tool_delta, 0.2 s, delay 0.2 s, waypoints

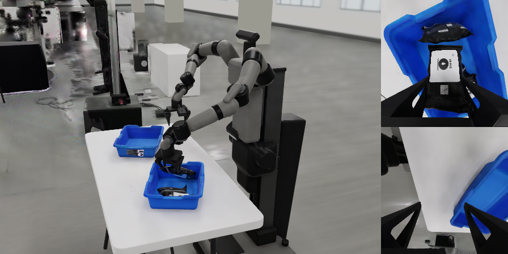R -72 701 1987, 1 100 2, -95 2 -32, 89. L -82 742 1500, 11 96 26, 91 1 -41, 63. Camera 854, 0 34 94, 100 0 0

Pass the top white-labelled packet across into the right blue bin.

L504507473498498499494
